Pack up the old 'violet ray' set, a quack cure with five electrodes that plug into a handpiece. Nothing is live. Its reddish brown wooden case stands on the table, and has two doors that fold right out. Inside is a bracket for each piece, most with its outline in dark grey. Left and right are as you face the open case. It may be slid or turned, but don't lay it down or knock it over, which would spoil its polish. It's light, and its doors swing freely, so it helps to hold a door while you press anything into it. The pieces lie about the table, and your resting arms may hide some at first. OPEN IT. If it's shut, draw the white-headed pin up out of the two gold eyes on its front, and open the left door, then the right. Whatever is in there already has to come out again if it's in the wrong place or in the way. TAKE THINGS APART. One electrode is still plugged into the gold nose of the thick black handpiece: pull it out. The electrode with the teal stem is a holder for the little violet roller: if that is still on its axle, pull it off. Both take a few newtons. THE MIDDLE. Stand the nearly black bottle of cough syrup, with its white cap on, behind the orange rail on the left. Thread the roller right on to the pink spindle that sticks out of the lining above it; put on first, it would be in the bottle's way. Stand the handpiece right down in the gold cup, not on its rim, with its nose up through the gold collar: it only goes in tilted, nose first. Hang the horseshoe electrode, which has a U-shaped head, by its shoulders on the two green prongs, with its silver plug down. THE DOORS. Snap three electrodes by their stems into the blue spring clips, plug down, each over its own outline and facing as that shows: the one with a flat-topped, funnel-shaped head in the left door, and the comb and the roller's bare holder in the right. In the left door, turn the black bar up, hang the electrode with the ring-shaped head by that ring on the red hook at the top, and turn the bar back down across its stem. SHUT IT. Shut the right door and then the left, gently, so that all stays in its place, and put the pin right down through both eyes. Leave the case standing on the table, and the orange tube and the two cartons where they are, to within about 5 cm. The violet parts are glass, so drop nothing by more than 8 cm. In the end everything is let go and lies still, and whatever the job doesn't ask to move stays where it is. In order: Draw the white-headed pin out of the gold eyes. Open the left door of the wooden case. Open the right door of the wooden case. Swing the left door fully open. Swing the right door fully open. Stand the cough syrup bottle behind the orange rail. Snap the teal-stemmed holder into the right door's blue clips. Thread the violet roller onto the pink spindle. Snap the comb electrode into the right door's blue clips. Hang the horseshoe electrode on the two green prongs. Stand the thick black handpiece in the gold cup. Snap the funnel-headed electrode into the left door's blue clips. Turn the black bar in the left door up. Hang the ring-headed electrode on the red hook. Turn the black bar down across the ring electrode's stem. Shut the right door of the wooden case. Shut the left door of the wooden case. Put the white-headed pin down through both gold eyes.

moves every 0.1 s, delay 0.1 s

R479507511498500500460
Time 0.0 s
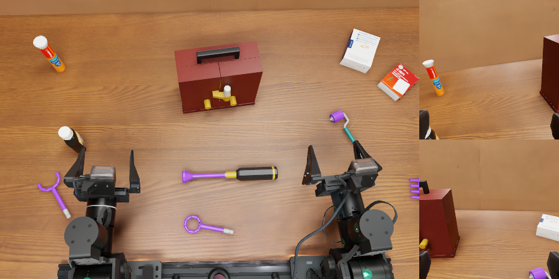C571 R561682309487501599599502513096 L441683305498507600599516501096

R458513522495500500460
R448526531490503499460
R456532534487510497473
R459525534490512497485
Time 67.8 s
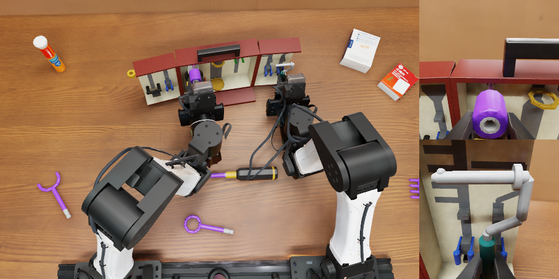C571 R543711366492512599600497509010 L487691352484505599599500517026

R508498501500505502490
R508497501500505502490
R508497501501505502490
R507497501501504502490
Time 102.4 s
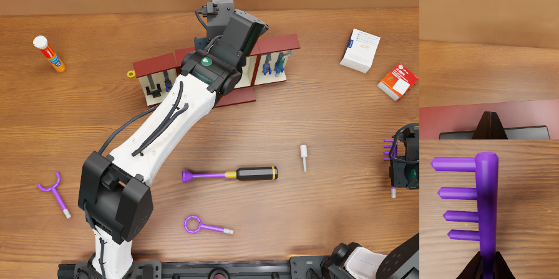C571 R604712306500593537600499504010 L499672368492562578600500510000

R435471545529495512490 L500498500
R435472542527495512490
R437477539525496512490
R440480537524497511490
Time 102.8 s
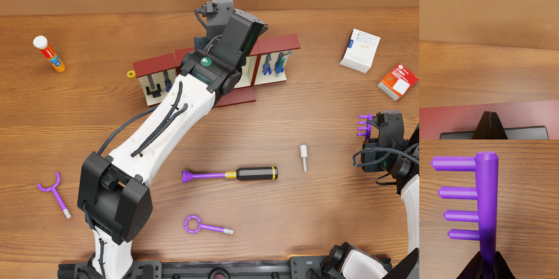C571 R587707321494578563599499511010 L499671368493562578600500510000

R441489535521497512490
R442497533519497513490
R443500532518497512490
R444502529516497511490
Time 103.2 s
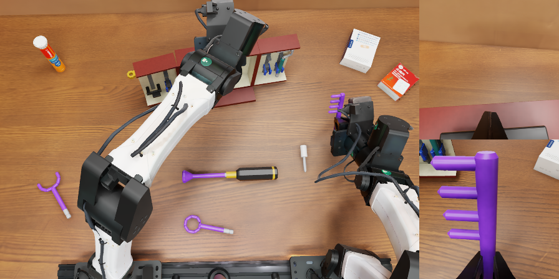C571 R570706335485556582598500518010 L499671368493562578600500510000

R445499530517497510490
R447498532518497510490
R446493537519497509490
R446488541521496508490
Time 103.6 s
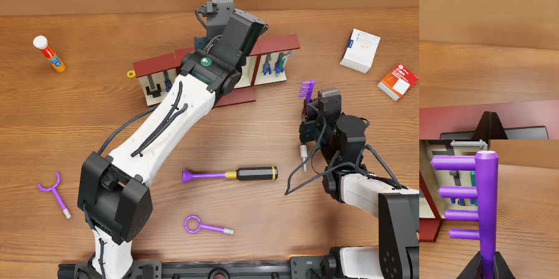C571 R552706347478533592597501523010 L499671368493562578600500510000

R453484546522498506490
R461482549523499505490
R473490540513500503490
R480496533505499502490
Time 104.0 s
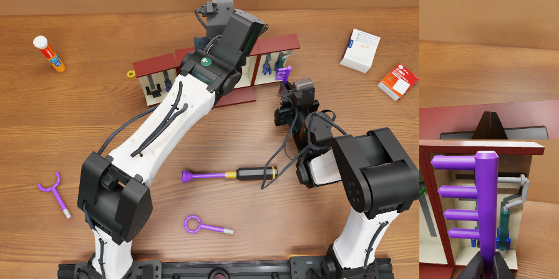C571 R542708361477514596597498524010 L499671368493562578600500510000

R484497521502498502490
R485501512500497502490
R485500506500496502490
R485492506502496502490
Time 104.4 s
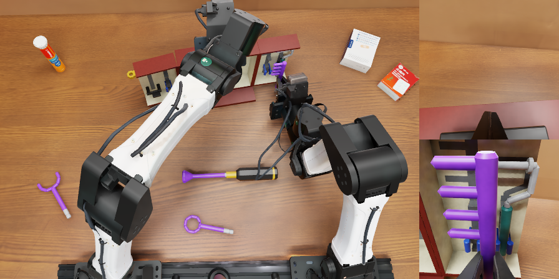C571 R542713364479517596598498522010 L499671368493562578600500510000

R484486507504496503490
R484485507504496503490
R484485507504496503490
R484484507504496503490
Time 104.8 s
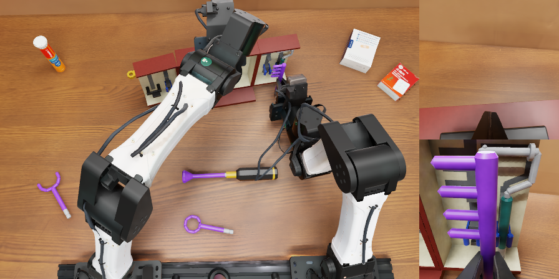C571 R541713365479517596598498522010 L499671368493562578600500510000

R487487505503496502490
R491491502502497502490
R495492501
R496493501
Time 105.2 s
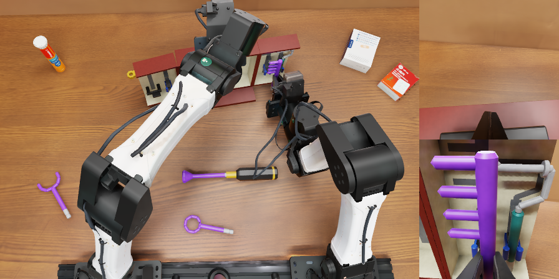C571 R539711366477515596597498524010 L499671368493562578600500510000

R497494501
R498494500
R499495500
R500495500
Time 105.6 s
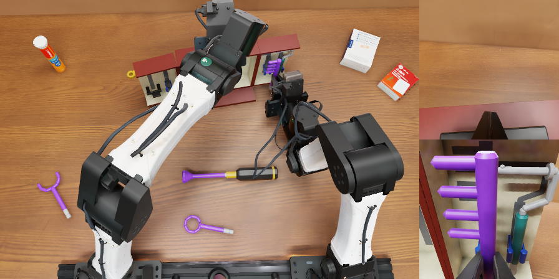C571 R538710366476515596597499525010 L499671368493562578600500510000

R500496500
R500497500
hold
hold
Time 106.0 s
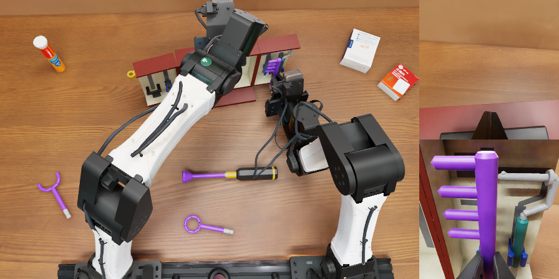C571 R538709366475514596597499525010 L499671368493562578600500510000

L498504498
L496507495501499499500
L496514495
L497519496499500500500
L499531496494500503500
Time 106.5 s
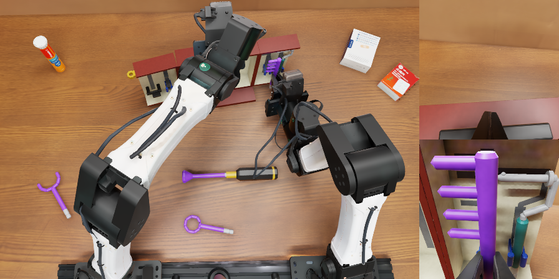C571 R538709366475514596597499525010 L499674367493561579600499510000

L499542494490501505500
L501542495489501505500
L502546495488502504500
L503547496488502504500
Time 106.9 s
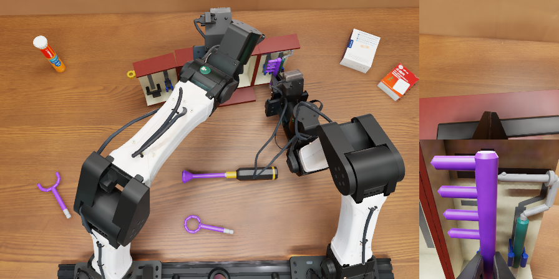C571 R538709366475514596597499525010 L498677366492563577600500509000

L504552495487503505500
L504554495486503505500
L504555495486503505500
L504555496487502505500
L505554496487503504500
L504555495486503505500
L504555495486502505500
L504555495486502505500
L504554496487503504500
L504554495487503504500
L504555494486503505500
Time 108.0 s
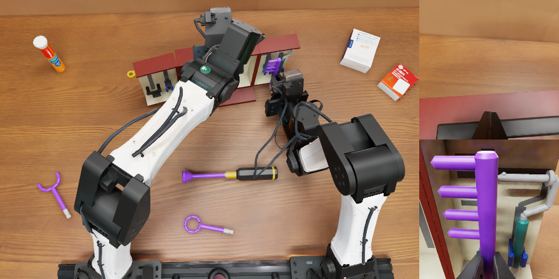C571 R538709366475513596597499525010 L498677366492563577600501510000

R498499503501499500490 L504556494486503505500
R496498505502498501490 L504555494486503505500
R496498506 L504555495486503505500
R496499508 L504555495486503505500
R497503509 L505554495487503504500
R497505507 L504554495487503504500
R498509508500499500490 L504555495486503505500
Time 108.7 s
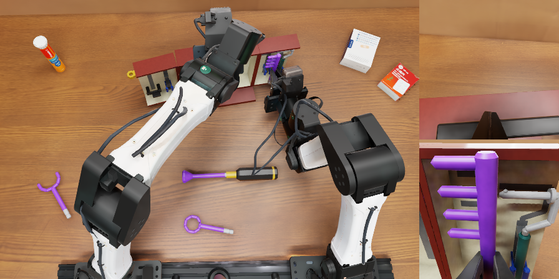C571 R537706368475510596597499526010 L498677366492563577600501510000

R498513508 L504556494486503505500
R499515508 L504555495486503505500
R499514505 L504555495486503505500
R500514504 L504555495487503504500
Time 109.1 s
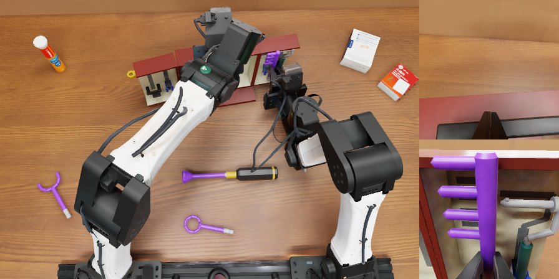C571 R536706370474509596597499526010 L498677366492563577600500510000

R500514503 L505555494487503504500
R500514503 L504556493486503505500
R500514503 L504556493486503505500
R500513502 L504556493486503505500
R501510501 L504555493486503505500
